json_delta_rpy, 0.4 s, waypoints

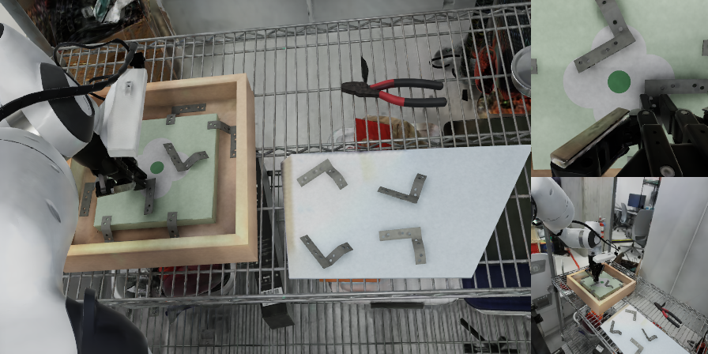R 696 161 69, -1 -20 -98, -100 -8 3, 15. Camera 295 -207 866, 44 17 -88, 6 -98 -16

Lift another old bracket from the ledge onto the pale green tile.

{"arm": {"position": {"x": 7.0, "y": -1.6, "z": -1.2}, "rotation": {"roll": -2.0, "pitch": -2.2, "yaw": -0.9}, "grip": 0.00}}
